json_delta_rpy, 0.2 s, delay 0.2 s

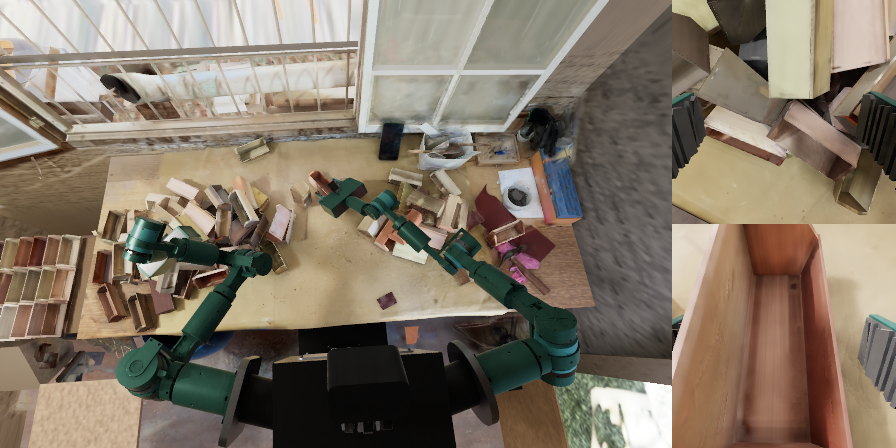R 614 39 30, 61 47 -64, 61 -79 0, 80. L 359 476 212, 31 2 -95, 64 -74 19, 80. Camera 66 38 1250, 31 -2 -95, -6 -100 0

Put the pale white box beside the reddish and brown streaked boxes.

{"right": {"position": {"x": -13.8, "y": -12.6, "z": 24.1}, "rotation": {"roll": 0.1, "pitch": -0.1, "yaw": 0.1}}}
